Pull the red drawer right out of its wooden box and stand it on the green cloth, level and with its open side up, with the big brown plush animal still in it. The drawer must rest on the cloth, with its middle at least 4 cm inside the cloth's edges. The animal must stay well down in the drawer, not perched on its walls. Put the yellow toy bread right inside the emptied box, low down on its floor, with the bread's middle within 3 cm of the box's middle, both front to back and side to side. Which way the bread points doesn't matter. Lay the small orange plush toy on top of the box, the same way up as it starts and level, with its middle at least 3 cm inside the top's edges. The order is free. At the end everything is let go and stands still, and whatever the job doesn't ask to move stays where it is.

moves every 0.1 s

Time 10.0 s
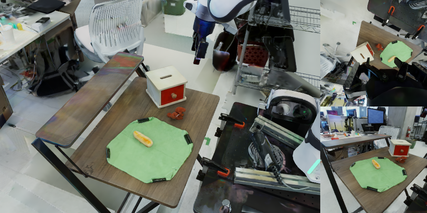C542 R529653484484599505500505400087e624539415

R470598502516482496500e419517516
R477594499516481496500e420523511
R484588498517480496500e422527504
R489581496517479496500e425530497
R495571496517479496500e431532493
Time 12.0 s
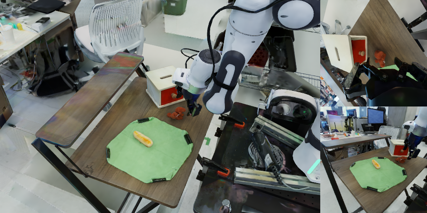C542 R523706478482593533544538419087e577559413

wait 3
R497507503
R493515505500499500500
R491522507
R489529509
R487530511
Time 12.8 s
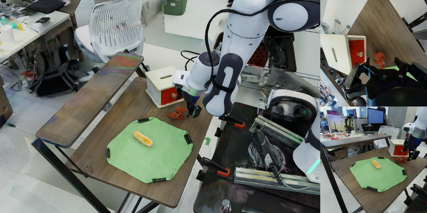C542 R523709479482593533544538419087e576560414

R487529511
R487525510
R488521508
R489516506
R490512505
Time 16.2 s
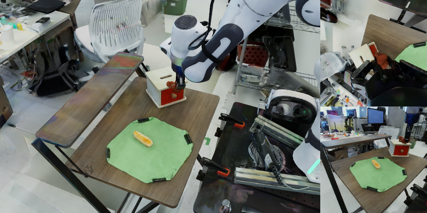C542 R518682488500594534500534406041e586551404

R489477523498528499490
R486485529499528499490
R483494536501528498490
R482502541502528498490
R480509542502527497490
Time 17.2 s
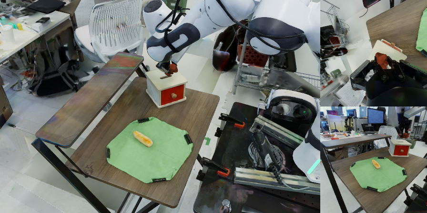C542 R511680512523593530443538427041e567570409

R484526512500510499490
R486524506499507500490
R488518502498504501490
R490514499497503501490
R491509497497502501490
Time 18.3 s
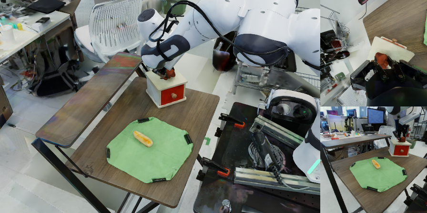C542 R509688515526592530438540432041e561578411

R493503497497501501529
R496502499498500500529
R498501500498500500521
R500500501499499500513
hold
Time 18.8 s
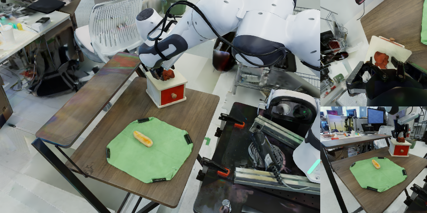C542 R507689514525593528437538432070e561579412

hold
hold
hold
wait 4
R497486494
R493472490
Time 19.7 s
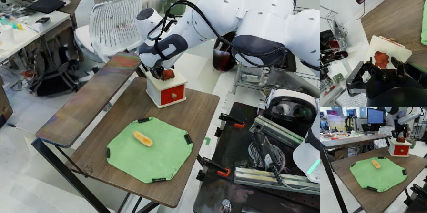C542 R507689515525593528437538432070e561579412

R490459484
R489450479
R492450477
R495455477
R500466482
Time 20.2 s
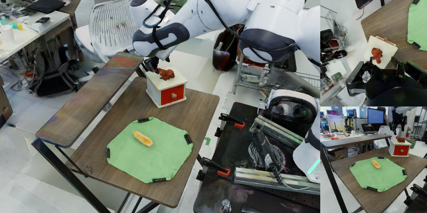C542 R501674507523594526438535430070e564574408

R503475487502502498500
R506484493502502498500
R508490498503502498500
R508493500503503498500
R508493500503503498500
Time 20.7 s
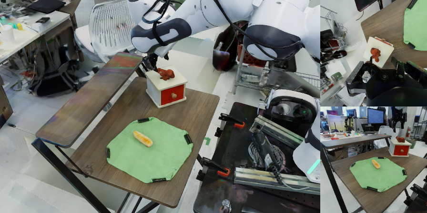C542 R500671505523594526438535430070e565571407

R508494500503502498500
R508493500503502498500
R507494499502502498500
R505496497
R504498497
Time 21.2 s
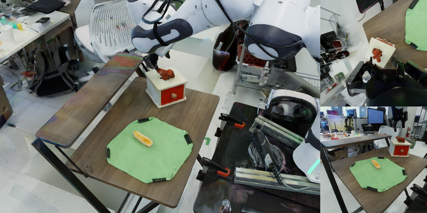C542 R502669505526593528437538432070e566571407

R503500498
R502501499
hold
hold
hold
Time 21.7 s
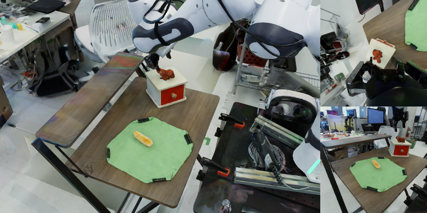C542 R503669505526593527437538432070e566570406

R498500501
hold
R498500501
R498500501
R498500501
hold
R488515484498498503500e499502497
R464548441491497510500e496505489
R442587384483497517500e494508480
R452578396485498515500e495508481
R458588370483500516500e495509475
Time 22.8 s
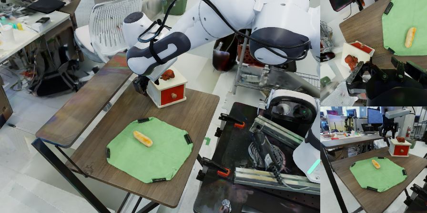C542 R488688477513598515437520425070e565572402

R477558415489502511500e497506483
R482560406486505512500e497506484
R490548424489506510500e498506487
R494534449492505507500e498504492
R500520476496504504500
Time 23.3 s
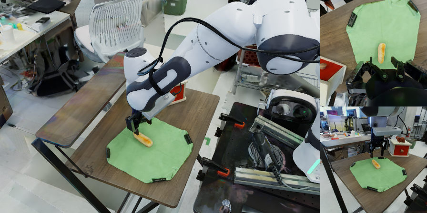C542 R481707444502600502435503424070e564573396

R501509496498504503500
R501505505498504502500
R501504506498504502500
R501504505498503502500
R501504504
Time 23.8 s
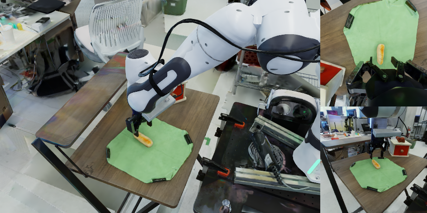C542 R481707444501600501433501426070e564574396

R501504502
R500503499
R499502498
R499501498
hold
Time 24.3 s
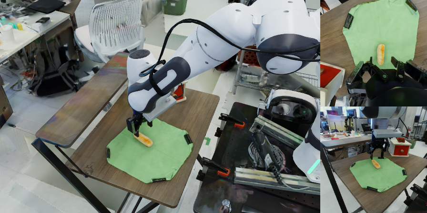C542 R482708445500600500432500427070e564574396

hold
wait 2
R499510500
R499520498501501500500
R499527498
R499531499
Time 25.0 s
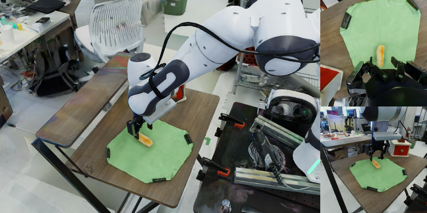C542 R482712443499600499432499427070e563575396

R498528501
R497523502
R495516503
R493510503
R492506503
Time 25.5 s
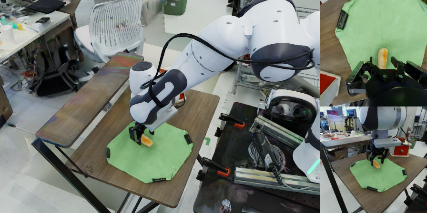C542 R483718443500600500432500427070e561579396

R491504502
R492503502500500500460
R492503501500500500460
R494504501500501500460
R497504501500501499460
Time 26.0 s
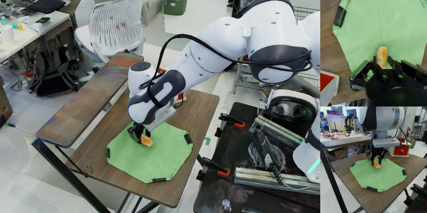C542 R482719444499600500432500427048e561580396

R499503500500501499460
R500501500499501499461
R501499499499501499470
R502500499499501499472
R502500499500501499472
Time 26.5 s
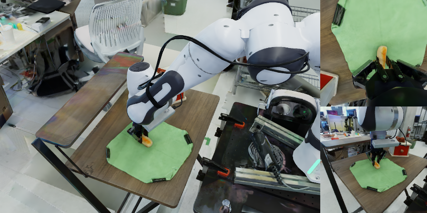C542 R481719444500600500432500427028e560581396

R502500499500501499472
R502500499
R502500499
hold
hold
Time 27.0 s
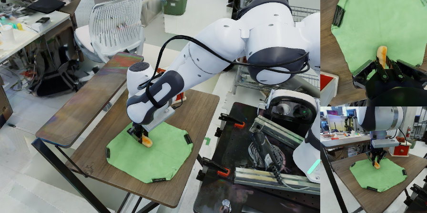C542 R481719444500600500431500428028e560581396

R502489503500498500490
R502478507
R503479511500496500490
R503480513501494500490
R504487513501493500490
R505493513500493500490
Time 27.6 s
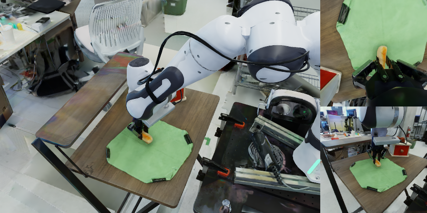C542 R481717447500600500432500427028e560580397

R505499510500494500490
R504503508500495500490
R503504505500495500490
R501505502500496500490
R500504502501496500490
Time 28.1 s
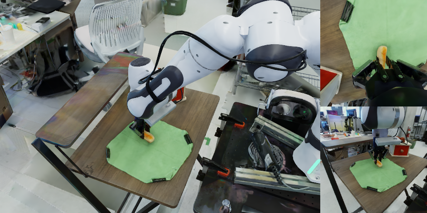C542 R483718449501600499433500425028e560580398

R498502502501496501490
R497500503501496501490
R496499504501496501490
R496498504501496502490
R497498504501496501490
R497498504501497501526
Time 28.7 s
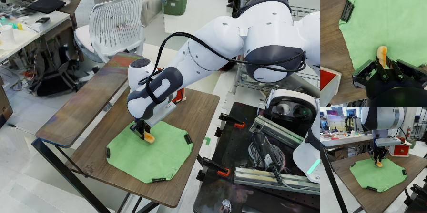C542 R483719449501600499434500425028e560581398

R497498504501497501526
R498499503501498501526
R498499502501499501518
R500499501501500501509
hold
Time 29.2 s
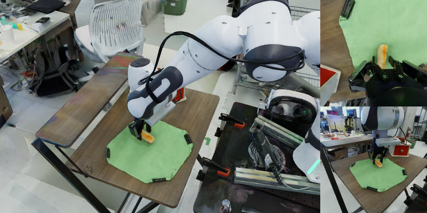C542 R482719450500600500436500423054e560581399

hold
R502499499
R502499499
R502499499
R502499499
R502499499
R506485503500501501500
R509471507500503502500
R518465516500505504500
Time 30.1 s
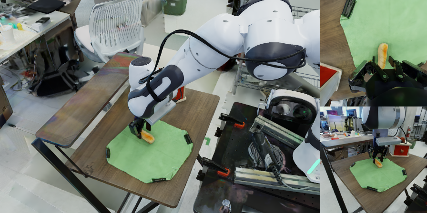C542 R482717451499600501435500424054e561579400

R526461523501508506500
R529467522501508506500
R534473523500509507500
R535478523500510508500
R536480526500511509500
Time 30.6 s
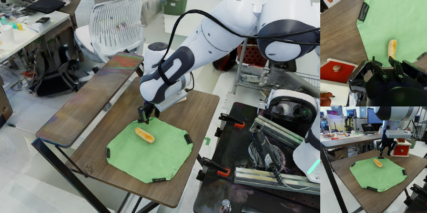C542 R489708461492600505428498430054e567570402

R528484520499508507500
R528483521499508508500
R528482523500509509500
R531481528500511510500
R526484521500509509500
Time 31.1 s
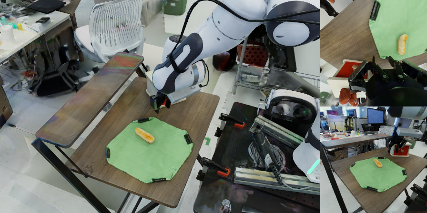C542 R500703471485598509421493439054e572563406

R527483522500509509500
R526483522500509510500
R526483523500509510500
R522485519500508508500
R519486516500507507500
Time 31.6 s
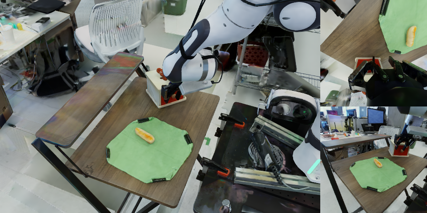C542 R511699482477596514415487449054e578558412

R515487513500506507500
R512489510500505507500
R511490509500505506500
R509491508499504505500
R507492506499503504500
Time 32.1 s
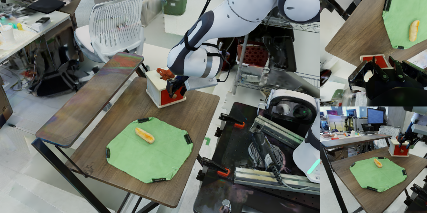C542 R515696487473595516413483454054e581556415

R506493505500503504500
R506493505500503504500
R506494505500503504500
R506494505500503504500
R505494504500502503500
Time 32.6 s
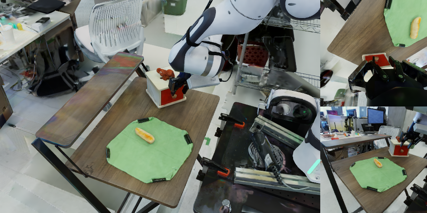C542 R517696489471594518412481456054e582555416

R503495502
R501495500
R501496499
R501496499
R501496500
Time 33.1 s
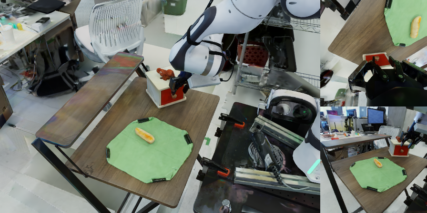C542 R517695489471594518412481456054e583555417

R501496500
R500497500
hold
hold
hold
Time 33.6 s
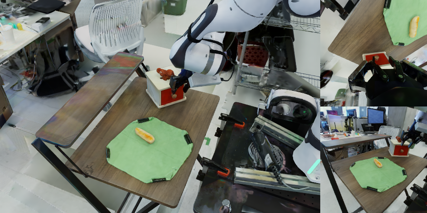C542 R518694489469593518412479457054e584554417

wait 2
R499511503
R499521506
R498530509
R495535514
R493530515
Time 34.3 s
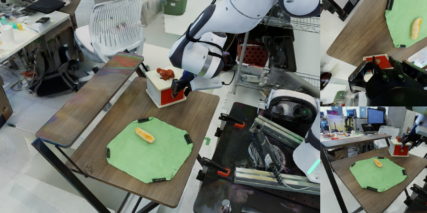C542 R519699489468593516412478457054e582556420

R491529517
R489526517
R490522515
R490520516
R490518516
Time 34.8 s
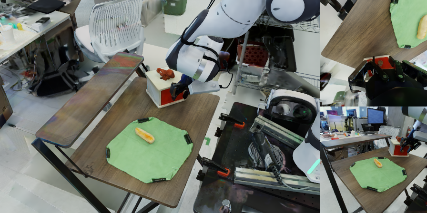C542 R518705491469594516412478457054e577561422

R490516515
R490515515
R490514514
R491513513
R491512512
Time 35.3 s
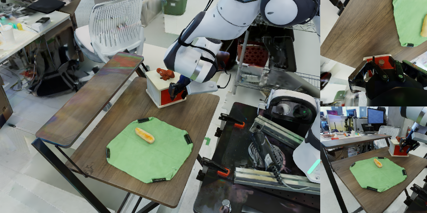C542 R517707494469594517412479457054e576563424

R491511512
R492510511
R492510510
R493510509
R494510508
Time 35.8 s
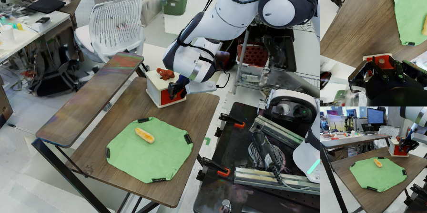C542 R516707495469593518412479457054e575564424

R494510507
R494510507
R495509506
R497507505
R498504503
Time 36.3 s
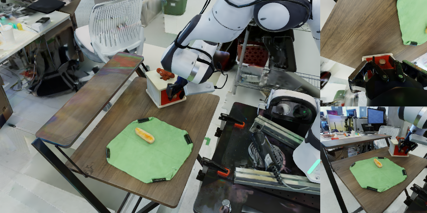C542 R515710497469593518412480457054e573566425

hold
R500498500
R501497499
R501497498
R501497497
